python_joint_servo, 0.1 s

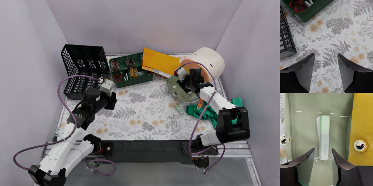R joints 9 82 52 -16 -6 -37, 374 -252 118, 67 19 -71, 60 -71 37, 32. L joints -25 41 43 -33 2 1, 231 194 211, 78 -38 -49, -44 -90 0, 45. Camera -185 24 955, 52 2 -86, 0 -100 -2
right.servo_j([0.154, 1.436, 0.913, -0.281, -0.096, -0.641])
right.gripper.move(0.032)
left.servo_j([-0.431, 0.713, 0.759, -0.569, 0.037, 0.011])
left.gripper.move(0.045)

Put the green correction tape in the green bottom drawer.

right.servo_j([0.237, 1.274, 0.882, -0.417, -0.132, -0.442])
left.gripper.move(0.046)
